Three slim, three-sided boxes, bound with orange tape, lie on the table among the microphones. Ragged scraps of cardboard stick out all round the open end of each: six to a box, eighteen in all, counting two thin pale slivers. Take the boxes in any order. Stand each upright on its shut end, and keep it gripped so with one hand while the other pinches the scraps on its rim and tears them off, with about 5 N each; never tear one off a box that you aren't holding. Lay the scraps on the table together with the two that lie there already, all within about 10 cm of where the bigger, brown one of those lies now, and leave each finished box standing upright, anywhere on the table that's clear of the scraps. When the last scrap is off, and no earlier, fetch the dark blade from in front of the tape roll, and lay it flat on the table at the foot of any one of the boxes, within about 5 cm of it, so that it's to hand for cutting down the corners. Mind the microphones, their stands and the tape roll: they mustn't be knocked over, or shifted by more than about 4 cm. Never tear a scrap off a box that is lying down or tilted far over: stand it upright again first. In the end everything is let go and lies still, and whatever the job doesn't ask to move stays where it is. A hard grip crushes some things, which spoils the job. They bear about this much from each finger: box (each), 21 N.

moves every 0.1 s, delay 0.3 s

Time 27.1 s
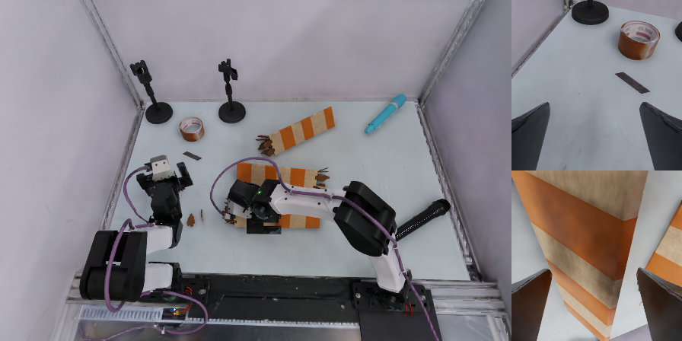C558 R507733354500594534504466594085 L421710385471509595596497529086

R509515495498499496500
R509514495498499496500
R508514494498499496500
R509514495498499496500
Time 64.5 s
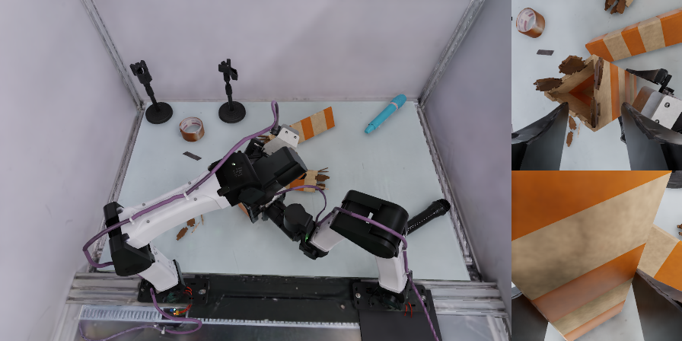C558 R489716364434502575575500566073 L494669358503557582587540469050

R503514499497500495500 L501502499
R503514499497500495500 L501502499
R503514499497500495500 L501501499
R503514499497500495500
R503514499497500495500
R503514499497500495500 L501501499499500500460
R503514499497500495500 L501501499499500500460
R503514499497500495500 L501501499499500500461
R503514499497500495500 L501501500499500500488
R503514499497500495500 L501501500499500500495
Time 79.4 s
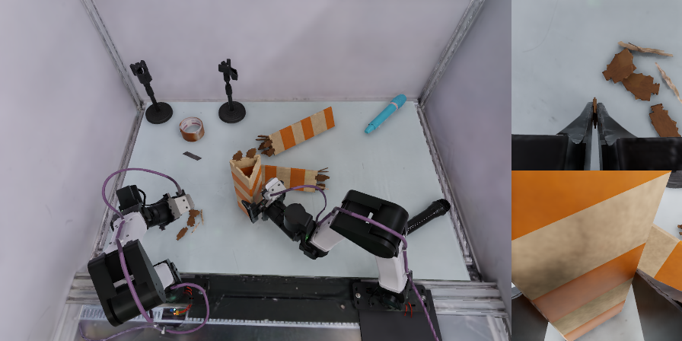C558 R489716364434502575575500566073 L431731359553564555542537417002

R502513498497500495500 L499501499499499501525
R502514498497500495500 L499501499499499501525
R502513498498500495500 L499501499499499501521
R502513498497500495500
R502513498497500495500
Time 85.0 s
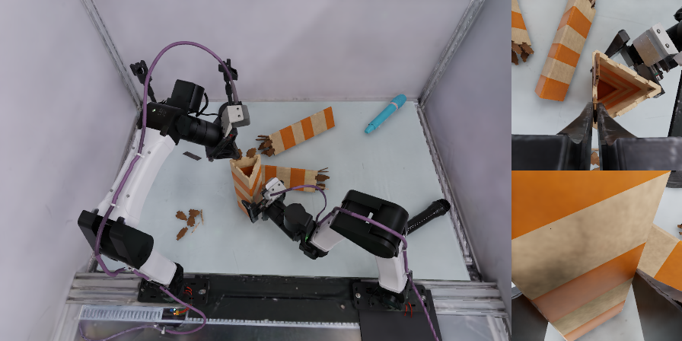C558 R489716364434502575575500566073 L484669368577563513519497402002

R502514498497500495500 L493497515501456500499
R502514498498500494500 L491495515500446501499
R502514498497500495500 L490491513499447501499
R503513499497501495500 L491488510498451500499
R503514499497501495500 L494476516500464498499
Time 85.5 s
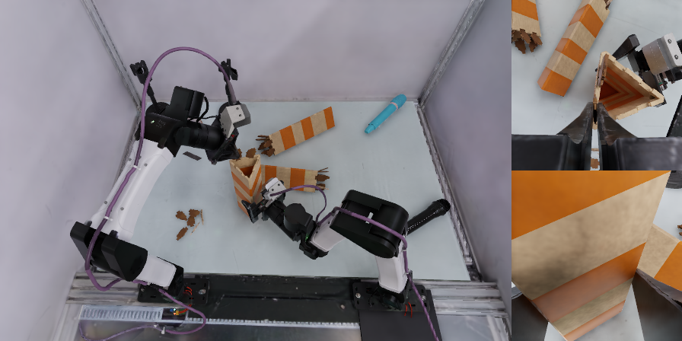C558 R488716364434502575575499566073 L483669368572563529539499408002

R503514499497501495500 L496466521502475497499
R503514499497501495500 L480468522506491500499
R503514499497501495500 L465482516507504504499
R503514499497501495500 L442513508507510509499
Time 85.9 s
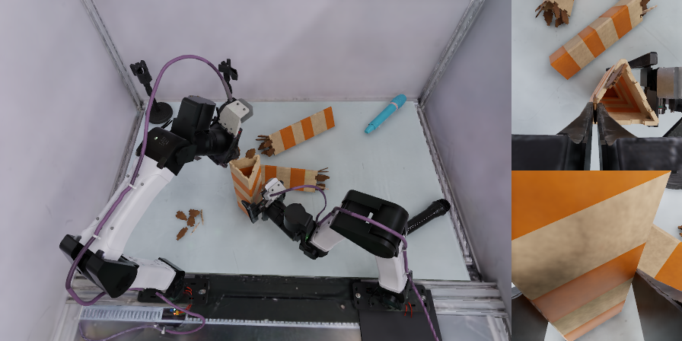C558 R488716364433502575575499567073 L483663369554563556572500431002

R503514499497501495500 L433528502510514512499
R503513499497501495500 L443549490511517512499
R503513499497501495500 L457559487513519512499
R503513499497500495500 L474570486513520511499
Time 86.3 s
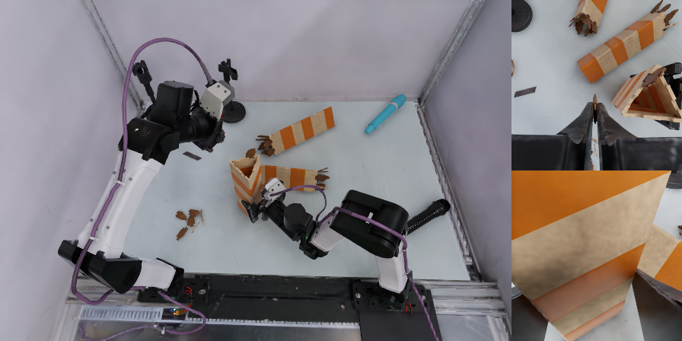C558 R488716364434502575575500566073 L467661375550562561573507432002

R503513499497500495500 L482573488513519511499
R502513499497500495500 L486574489514518512499
R502513498498500495500 L488572489515517512499
R502513498498500495500 L487572489515516511499
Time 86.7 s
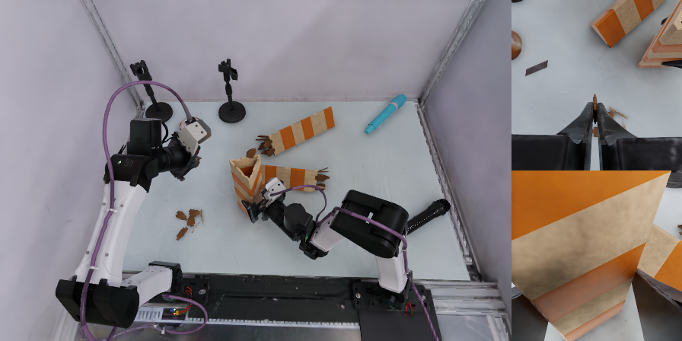C558 R489716364434502575575500566073 L453684366551565557562519424002

R502513498498500495500 L486572489515515510499
R502513498497500495500 L488567492512512508499
R502513498497500495500 L491563494510509506499
R502513498497500495500 L497549496506507503499
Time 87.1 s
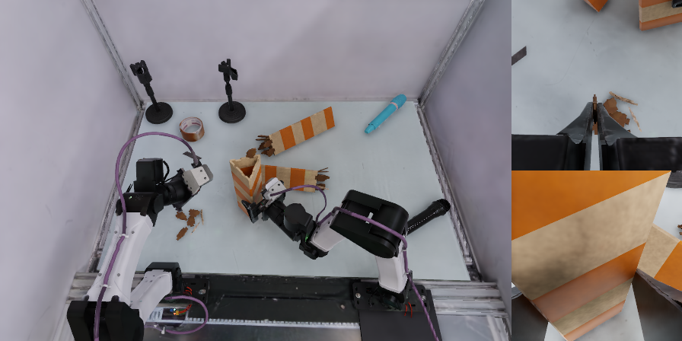C558 R489716364434502575575500566073 L447710358551566555549531418002

R502514498497500495500 L500541496503504501499
R502513498498500495500 L501522500502503499499
R502513498498500495500 L502511502502502499499
R502513499498500495500 L502504503
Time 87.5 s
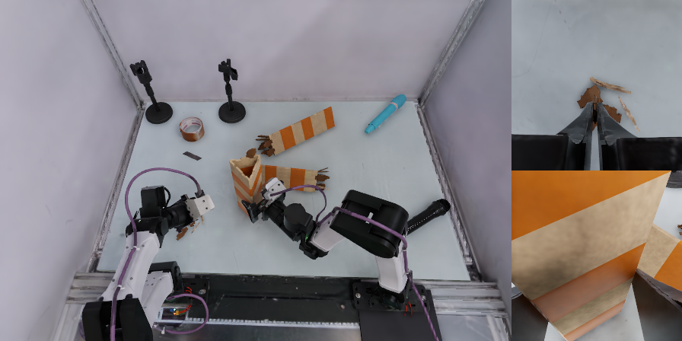C558 R489716364434502575575500566073 L445728354550567555543535417002

R502513499497500495500 L502504501
R502513499497500495500 L503505499
R502513498497500495500 L503506498
R502513498498500495500 L503506497
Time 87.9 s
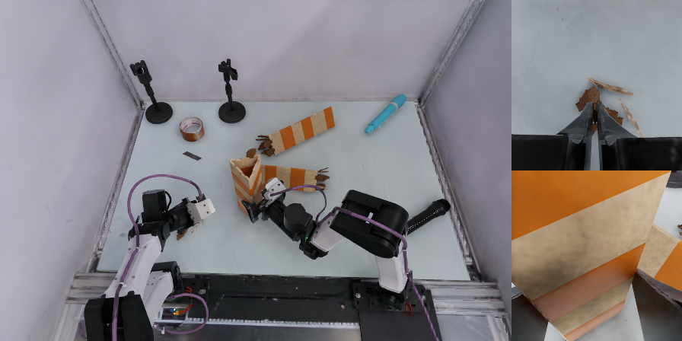C558 R489716364434502575575500566073 L444730355550565557542539418002

R502513498498500495500 L502505497
R502513498497500495500 L501502498
R502513498497500495500
R502513498497500495500
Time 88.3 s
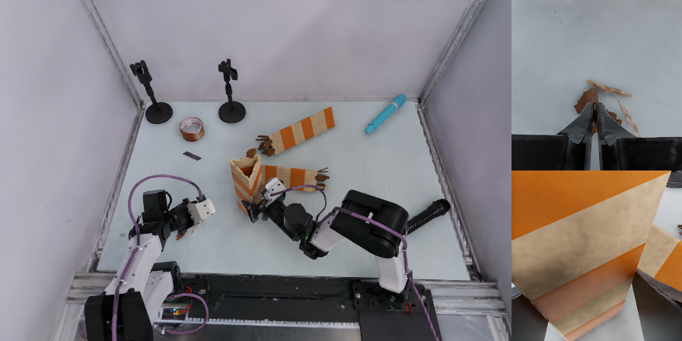C558 R489716364434502575575500566073 L445731355551565556541538417002

R502513498498500495500
R502513498498500495500
R502513499498500495500 L499500500500500500525
R503514499497500495500 L500500500500500500525
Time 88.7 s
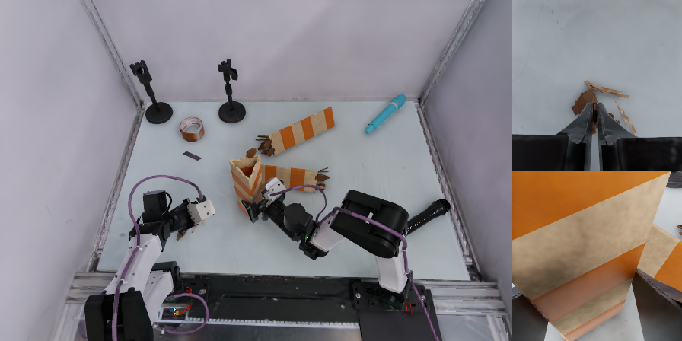C558 R489716364434502575575500566073 L445731354552565555541537417002

R502513498497500495500 L500500500500500500521
R502513498497500495500
R502513498498500495500
R502513498498500495500
R502513498498500495500
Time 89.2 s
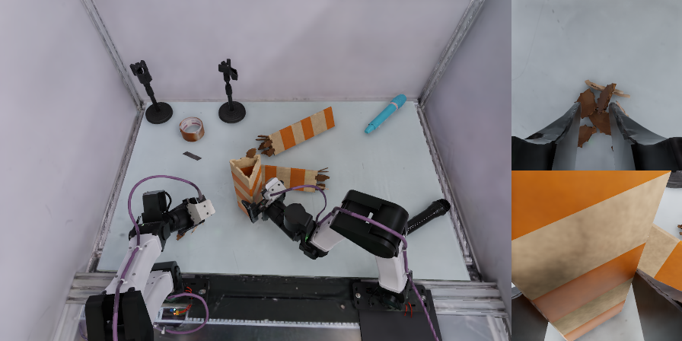C558 R489716364434502575575500566073 L445731355552565556542538417026

R502513498497500495500 L502487494495501499528
R502513499497500495500 L504473488491501498528
R502513499497500495500 L509445492488503496520
R502513498498500495500 L514423498487506494500
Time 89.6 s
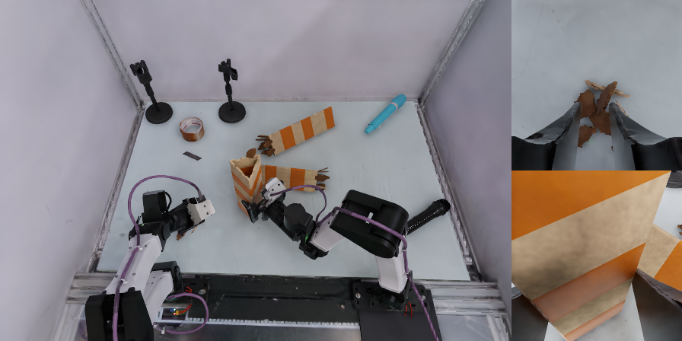C558 R489716364434502575575500566073 L445732354552565555542537417030

R502513498498500495500 L521412502485508492500
R502513498498500495500 L527416499480510490500
R502513499497500495500 L533423495474511487500
R502513498497500495500 L537422492471511485500
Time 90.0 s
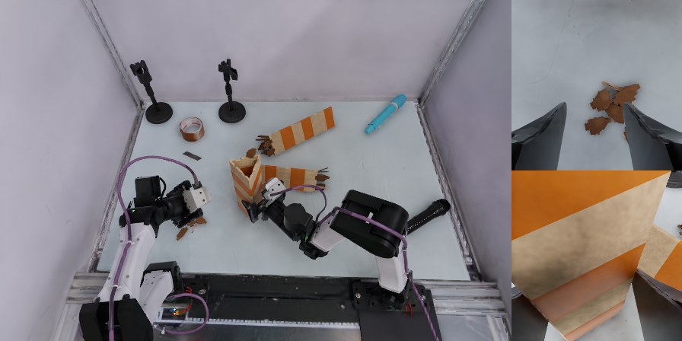C558 R489716364434502575575500566073 L446713357554566552540534415054

R502514498497500495500 L539424492473511485500
R502513498498500495500 L540425492475510486500
R502513498498500495500 L544435497481508489500
R502513498498500495500 L548443503486506493500
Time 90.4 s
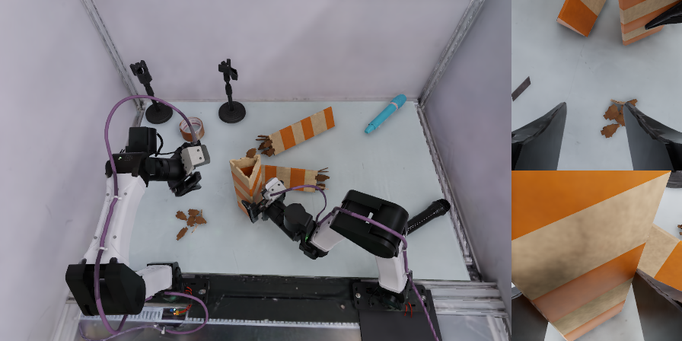C558 R489716364434502575575500566073 L454686365566567535532517407054

R502513499497500495500 L555470504490503495500
R502513499497500495500 L558491505491500497500
R502513498497500495500 L553510502493498499500
R502513498497500495500 L546514507497496500500
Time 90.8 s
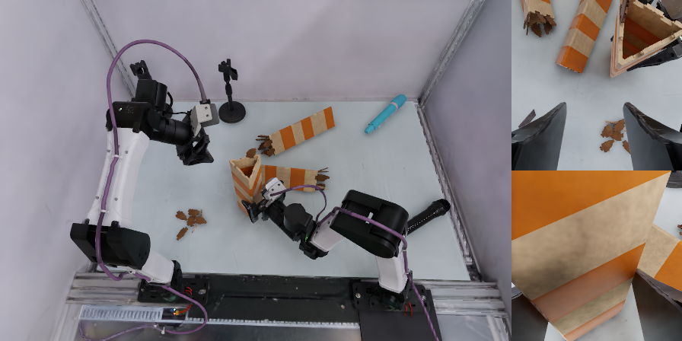C558 R489716364434502575575500566073 L470663371575563520522505403054

R502513498498500495500 L536518509498495501500
R502513498498500495500 L530515510500495501500
R502513498498500495500 L522507507501497500500
R502513499497500495500 L517503503501500500500
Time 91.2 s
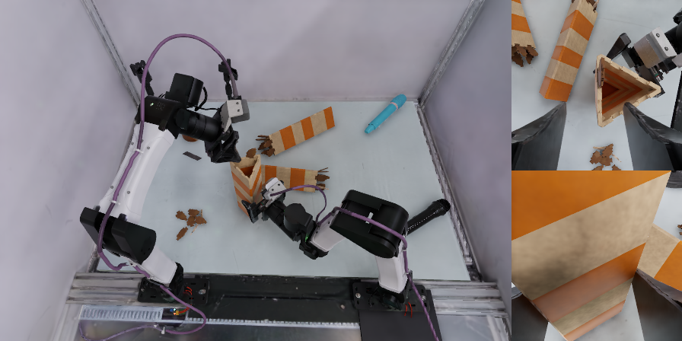C558 R489716364434502575575500566073 L486668369577563513518497402054

R502513499497500495500 L509500502
R502513498497500495500 L505500502
R502513498498500495500 L503499502
R502513498498500495500 L502499501
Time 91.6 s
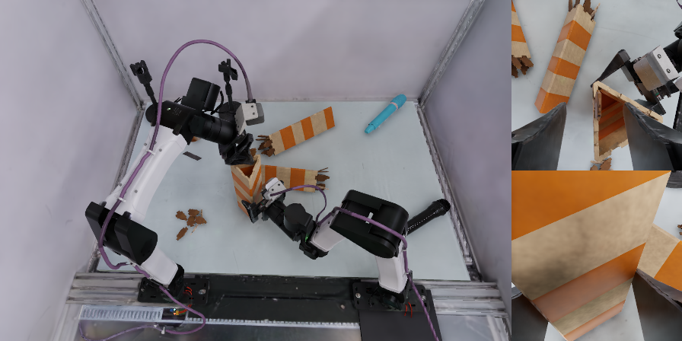C558 R489716364434502575575500566073 L492670369577562513518497402054

R502513498498500495500 L502499501
R502513498497500495500 L502498501
R502513499497500495500 L502499501
R502513499497500495500 L501498502
R502513498498500495500 L500498502
R502513498498500495500 L500498502
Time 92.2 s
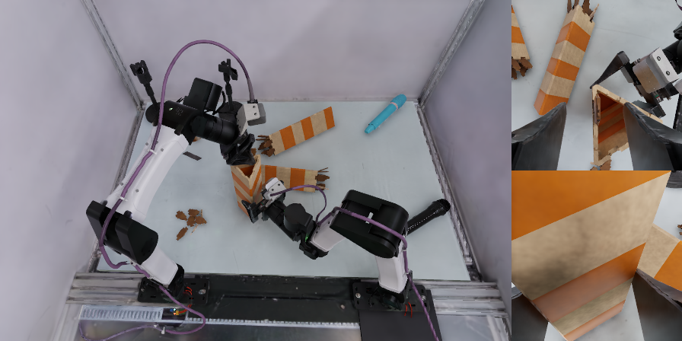C558 R489716364434502575575500566073 L493670369577563512518497402054

R502513498498500495500 L500497502
R502513498497500495500 L500497501
R502513498497500495500 L500497501
R502513498497500495500
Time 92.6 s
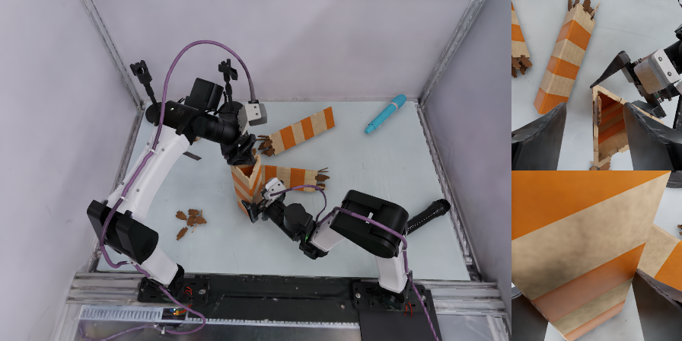C558 R489716364434502575575500566073 L493670369576563513519497402054

R502513498498500495500
R502513498498500495500
R502513498498500495500
R502513499497500495500
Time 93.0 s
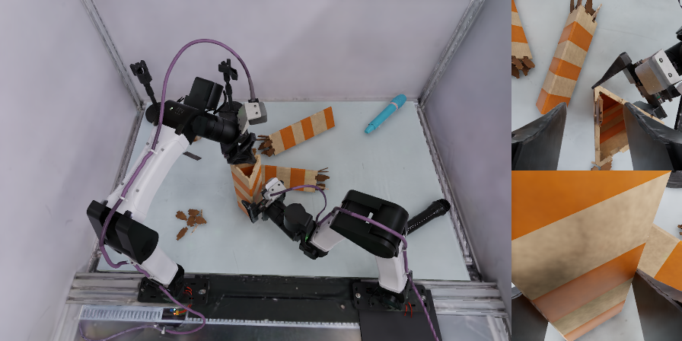C558 R489716364434502575575500566073 L493669370577563514519498402054

R503513499497500495500 L500501499500500500460
R502513499497500495500 L500501499500500500460
R502513498497500495500 L500501499500500500460
R502513498498500495500 L500501499500500500484
R502513498498500495500 L500501499500500500491
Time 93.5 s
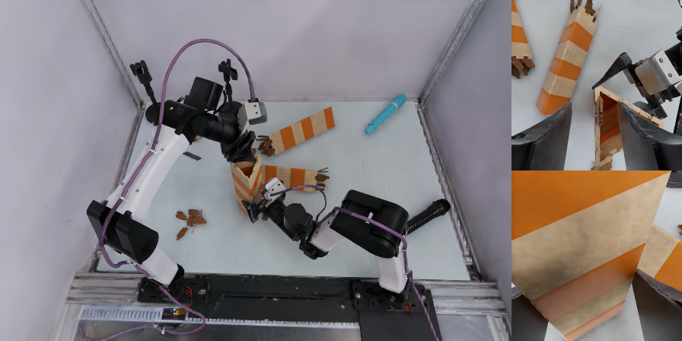C558 R489716364434502575575500566073 L493669370577563514519498402029

R502513498498500495500
R502513498498500495500
R502513498498500495500
R503514498498500495500 L497499508501485500499
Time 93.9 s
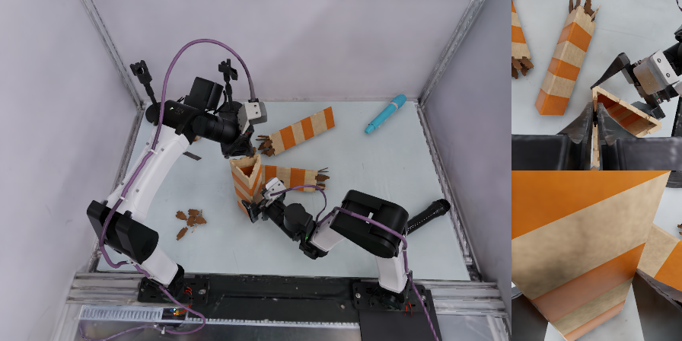C558 R489716364434502575575500566073 L493669370577563513519497402002

R503513499498500495500 L495498515501471500499
R503513499498500495500 L493496514501456501499
R502513498497500495500 L491495514500447501499
R502513498497500495500 L489491512499448501499
R502513498498500495500 L489488509499451501499
R502513498498500494500 L491475516500464499499
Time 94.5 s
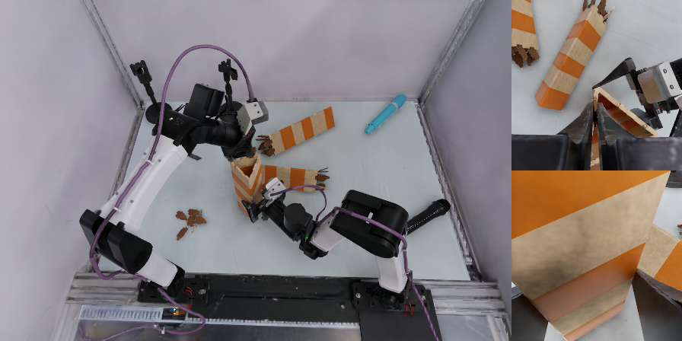C558 R489716364434502575575500566073 L493669370569564533544499410002

R502513498498500494500 L494463521502475498499
R502513498497500495500 L485474531502486496499
R503513498497500495500 L475501534499494496499
R502513498497500495500 L455540529491496498499
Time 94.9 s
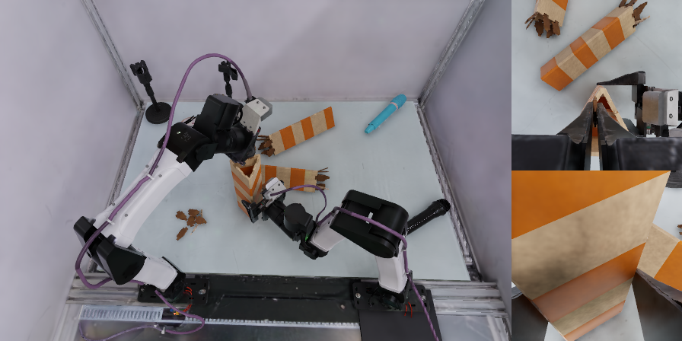C558 R489716364434502575575500566073 L493667371554565553570500428002

R502513498498500494500 L447556526488498497499
R501505499499500497500 L447561509488500495499
R500498500500500499500 L449556495489501493499
R500491500 L453552481492501492499
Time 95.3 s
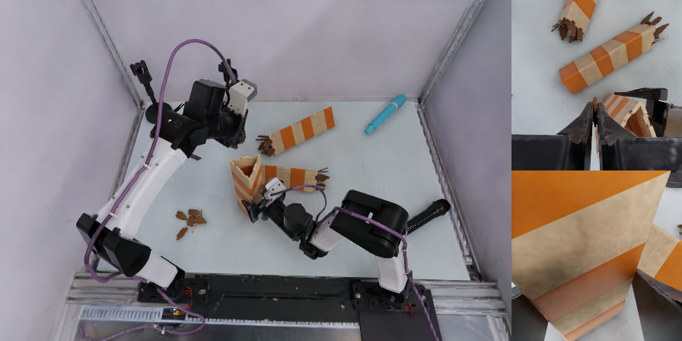C558 R489716364434502575575500566073 L484668381549566557578495438002

R500484499 L456548474494501492499
R500485499 L457549469495500492499
R500485500 L457552468495499493499
R499486501 L457554469496498494499
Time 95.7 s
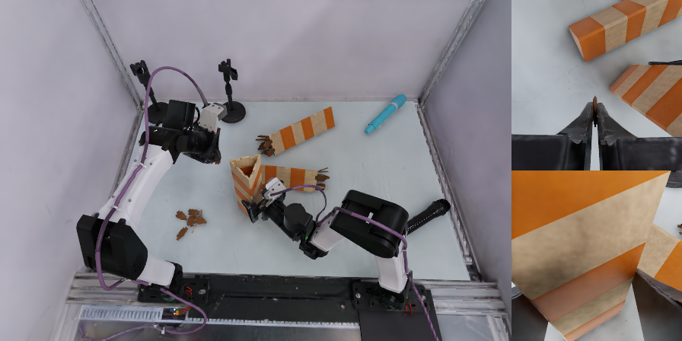C558 R489716364434503575575500566073 L465692380547574547582483445002

R498486501502500503500 L457556471496497495499
R498485501503500503500 L465554476498497496499
R498485501503500503500 L472552482499498496499
R498485501503500503500 L486542486499500496499
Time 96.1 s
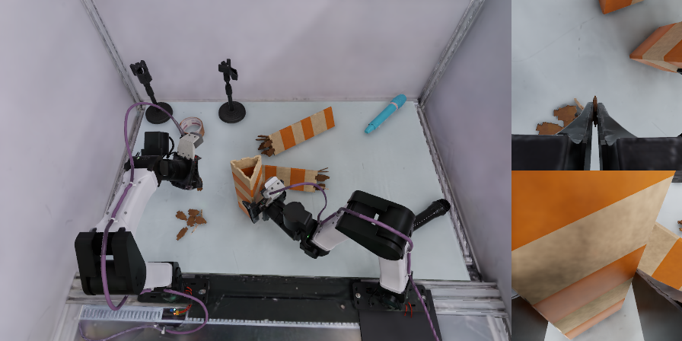C558 R489716364434506575575500566073 L449711369547577543585473454002

R498486501502500503500 L494535490499501496499
R498487501503500503500 L500520495499501497499
R498487502503500503500 L502509498501502497499
R498487502503500504500 L502501501501501497499
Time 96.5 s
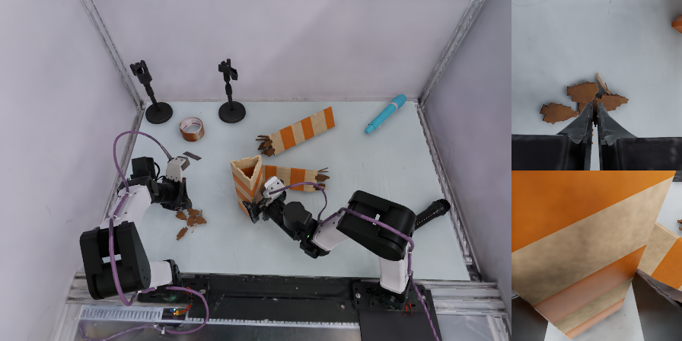C558 R489716363434507575575499566073 L439728361546579541587469461002

R498487502503500504500 L502500500501501497499
R497487502503500504500 L503500498499501496499
R497487502503500504500 L503501496499501496499
R497488502503500504500 L503501496498501497499
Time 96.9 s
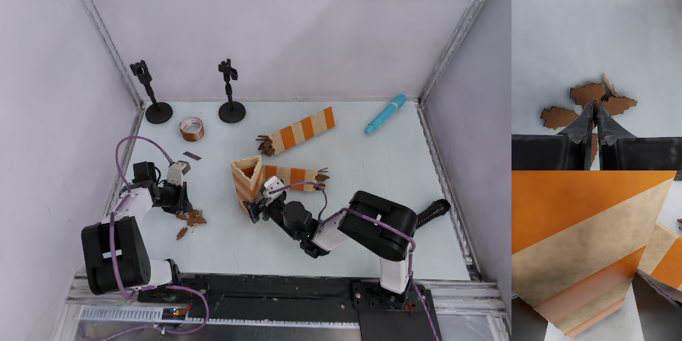C558 R489716363434508575575499566073 L439732361546578541587470460002

R498488502503500504500 L502501496
R498488502502500504500 L502501496
R498488502502500504500 L501501496
R498489501502500504500 L501500497
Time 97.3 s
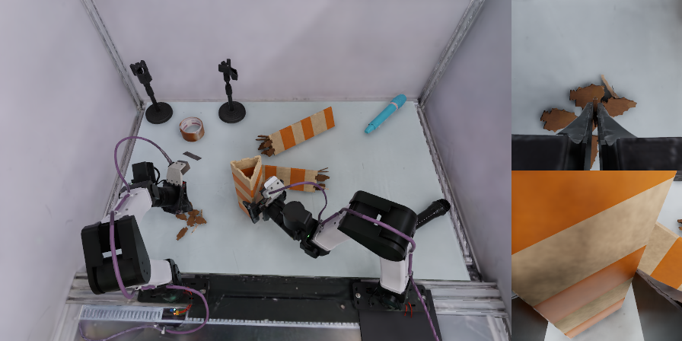C558 R489716363434508574575499567073 L439732361548577541586468460002

R498489501502500504500 L500500497
R498489501502500504500
R498489501501500504500
R498490501501500504500
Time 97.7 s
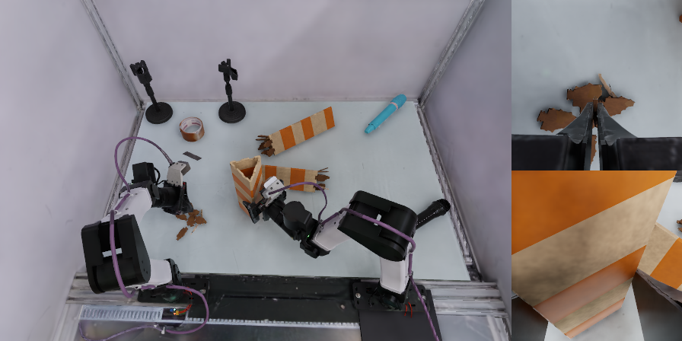C558 R489716363434507574575498567073 L439732360549577540585467460002

R498492501501500503500
R498494501
R499497501 L499499502
hold
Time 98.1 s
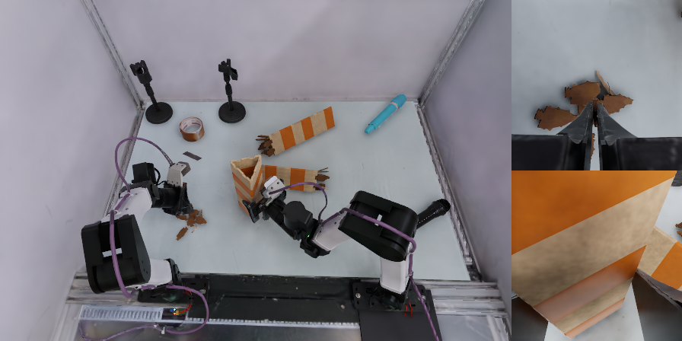C558 R489714364434505575575498567073 L440732360549578539585466460002

hold
hold
hold
hold
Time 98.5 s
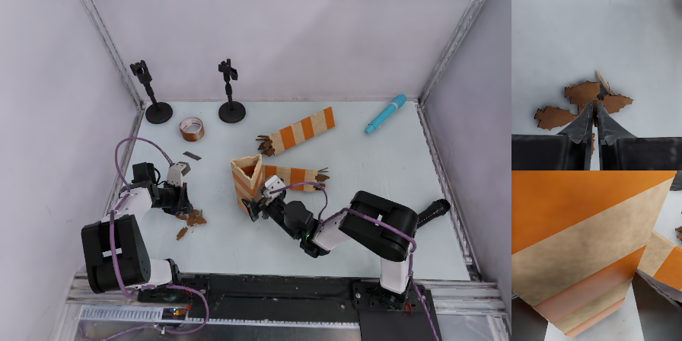C558 R489713364433504575575499567073 L440732360549578539585466460002

hold
R504491502500500498500 L499500501501500500525
R509482505500499496500 L499499502501500500525
R524466515503500497500 L504486499498503501521
R537459524506501496500 L509472497495506503500
R553465532508502495500 L528464508495519507500
R563477534508503492500 L546465517496530512500
R568493534507503491500 L562477520494539515500
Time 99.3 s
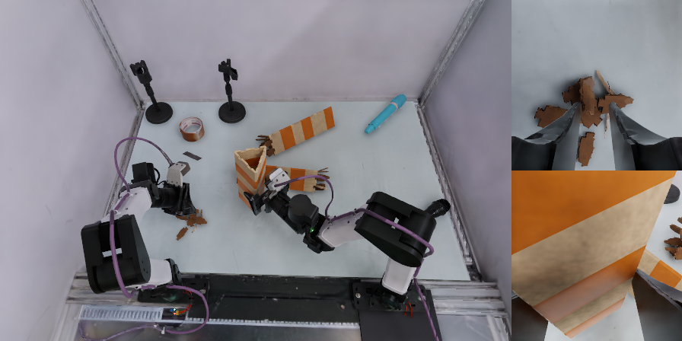C558 R494699368435497576576499565073 L440730360549578538585466460026

R569505533505503490500 L564490518492541517500
R568513533502503490500 L562496517491540519500
R567514534501503491500 L560495518493540519500
R568517533500502493500 L557495518494538519500
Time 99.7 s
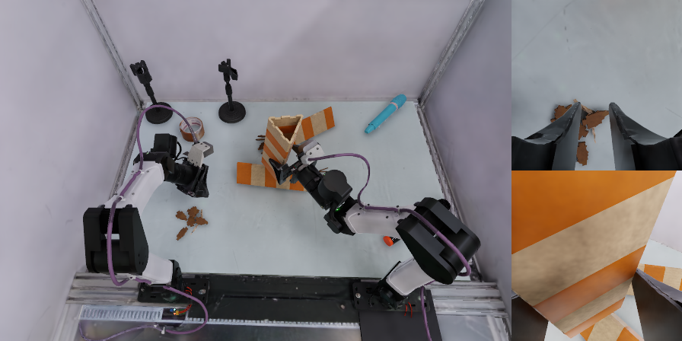C558 R518683383444485581583492556073 L458718370552583520568474431026

R568519532498502494500 L553496515495537518500
R569523530497502496500 L547498511497534517534
R569529530495502497500 L543500509498533516534
R569534527492501499500 L540501508501531515524
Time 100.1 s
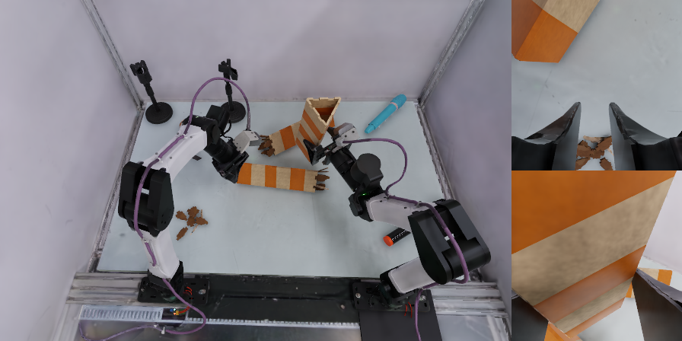C558 R544682396452483586588487546073 L481715381543590499539481410026

R571536524490501501500 L539501509504530513500
R572539519488501503500 L539506508508529511500
R572542516487501504500 L541509508511529509500
R571547514486502505500 L528514499508522508500
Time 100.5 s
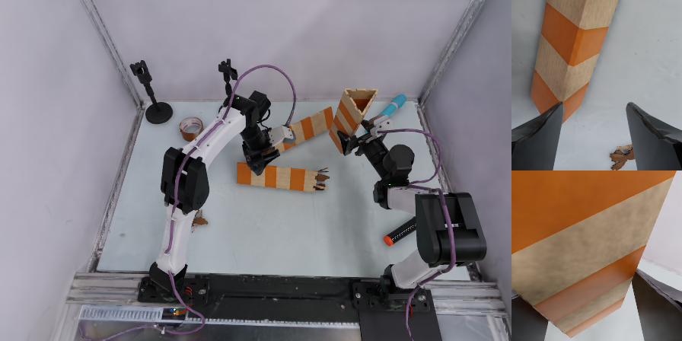C558 R567687404459487590591486540073 L497715388534594493514487402060

R570549512485502506500 L516518493504515507500
R560550509486502506500 L501515488499508508500
R551551507487501506500 L498507495501504505500
R531553503488500506500 L499499500502502502500
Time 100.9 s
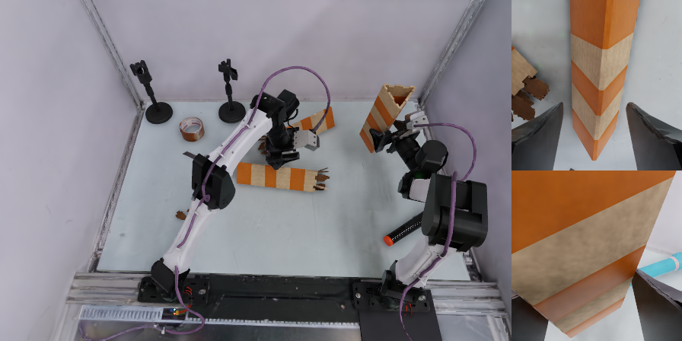C558 R598695410468493594594492532073 L512718391528596494488498401060

R517554501489499506500 L499500499501502502500
R504543499491499505500 L499500498
R498529499494498503500 L499500498
R498518499496499502500 L499500498
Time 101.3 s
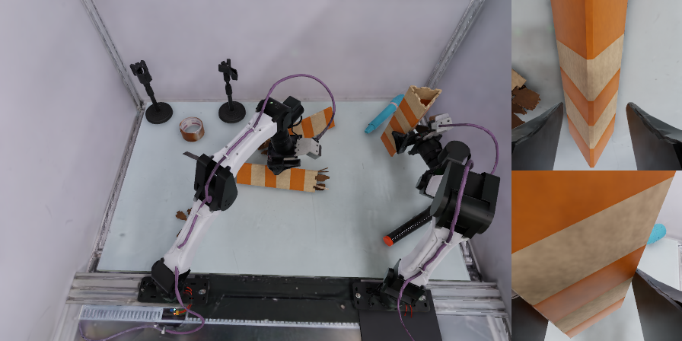C558 R613704411472498596596497528073 L512720390526596493485497401060

R498516499497499502500 L499500498
R498517499496499502500 L499500498
R498517499496499502500 L499500498
R498517499495499502500 L500500498
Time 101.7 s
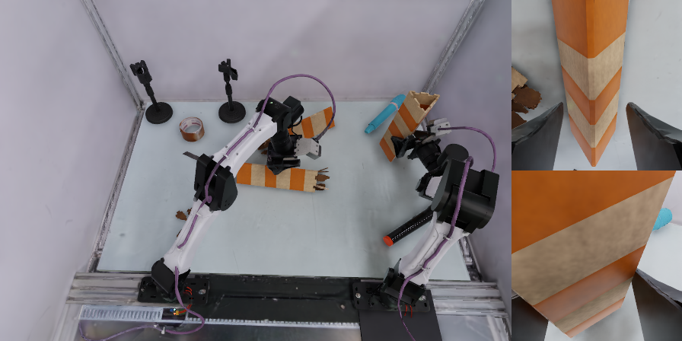C558 R613709411472501596596499528073 L511720390525597494484498401060

R499514499496499502500 L500500497
R499509499497500502500 L500500497
R499506499 L500500498
R500504499 L500499498
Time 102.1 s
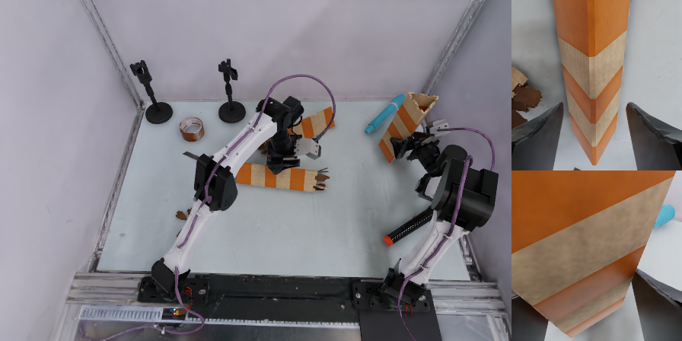C558 R613711411471502596596500529073 L511720391524597494484498401060

R500503499 L501499498
R500503499
R500502499
hold
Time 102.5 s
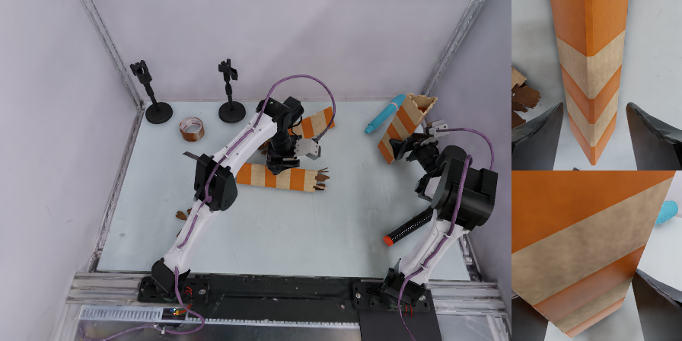C558 R613712411471502596596501529073 L511720390524597494484498401060

hold
hold
hold
R500505500498500499500 L506511509504500497500
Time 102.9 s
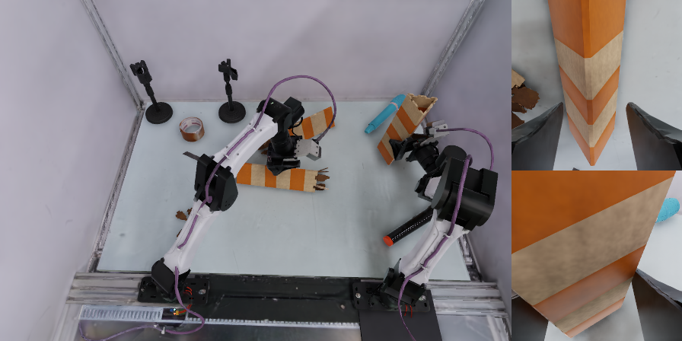C558 R613713411471503596596502529073 L511720390524597494484497401060

R500510499496500498500 L513524516507501494500
R500511500497500498500 L510535513506501496500
R500510500 L510532513505501496500
R500510501 L509520512505500496500
R500511501 L507515509504500497500
R500508501501499498514 L509512506504491497500
